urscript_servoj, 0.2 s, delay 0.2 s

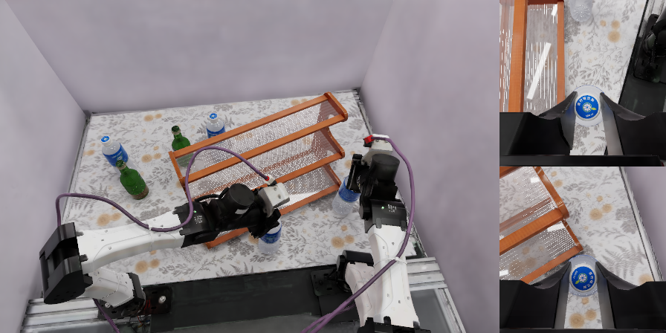R joints -13 40 39 -30 -1 0, 248 -358 196, 84 -18 -51, -21 -98 -1, 29. L joints -71 83 62 -9 1 -1, 141 -105 195, 28 -82 -51, -94 -33 2, 29. Camera -179 -27 953, 54 -3 -84, -9 -100 -2
servoj([-0.2326, 0.6907, 0.6859, -0.5299, -0.0218, 0.0056]) # right
rq_move(175) # right
servoj([-1.2359, 1.4499, 1.0751, -0.1496, 0.0172, -0.0167]) # left
rq_move(175) # left

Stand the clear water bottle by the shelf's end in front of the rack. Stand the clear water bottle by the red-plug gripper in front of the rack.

servoj([-0.2364, 0.6863, 0.6859, -0.5330, -0.0232, 0.0058]) # right
rq_move(89) # right
servoj([-1.2343, 1.4499, 1.0746, -0.1687, 0.0118, -0.0092]) # left
rq_move(89) # left
